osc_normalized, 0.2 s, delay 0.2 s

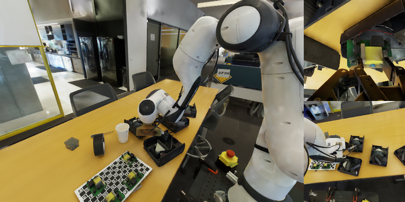R 586 -49 115, 45 -52 -72, 75 66 0, 34. Camera 117 462 603, 59 -68 -42, -74 -67 4

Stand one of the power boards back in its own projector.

[0.026, 0.008, -0.017, -0.001, -0.005, 0.002, 0.99]
